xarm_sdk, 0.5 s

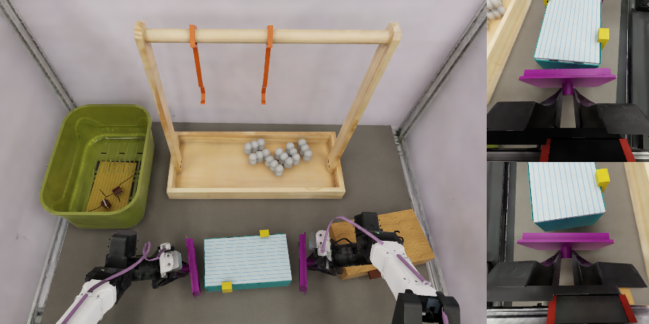R 249 -198 74, 4 83 -56, 100 -7 -3, 22. L 227 155 81, 19 -87 -46, -98 -21 -2, 22. Camera 4 -2 1050, 50 0 -86, 1 -100 1
right.set_servo_cartesian([248.8, -197.8, 74.2, -177.0, -56.2, 83.6])
right.set_gripper_position(210)
left.set_servo_cartesian([227.5, 155.1, 81.2, -177.8, -62.7, -80.1])
left.set_gripper_position(212)

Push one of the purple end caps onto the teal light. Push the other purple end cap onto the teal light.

right.set_servo_cartesian([254.2, -189.6, 80.1, -178.9, -59.7, 85.5])
right.set_gripper_position(0)
left.set_gripper_position(0)
